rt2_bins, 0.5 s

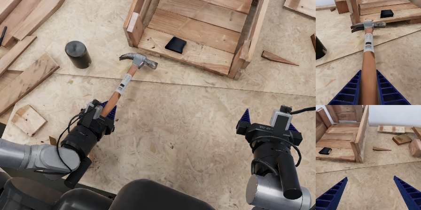R 440 -215 252, 82 14 -56, 17 -99 0, 103. L 337 253 78, 88 -10 -47, -12 -99 -1, 33. Camera 149 4 1120, 23 9 -97, 36 -93 0

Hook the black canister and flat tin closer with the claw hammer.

0 128 128 128 128 128 128 0 125 97 130 128 125 121 255
